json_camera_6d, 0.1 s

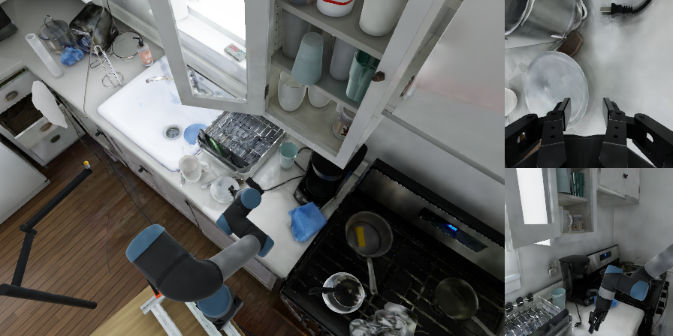R -68 136 1468, -23 8 97, 70 71 10, 38. Camera 1457, 0 -46 -89
{"arm": {"position": [-0.068, 0.136, 1.468], "rotation": [0.677, -0.703, 0.221, 0.700, 0.707, 0.103], "gripper": 0.038}}

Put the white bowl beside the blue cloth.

{"arm": {"position": [-0.072, 0.136, 1.484], "rotation": [0.675, -0.704, 0.221, 0.701, 0.705, 0.104], "gripper": 0.038}}
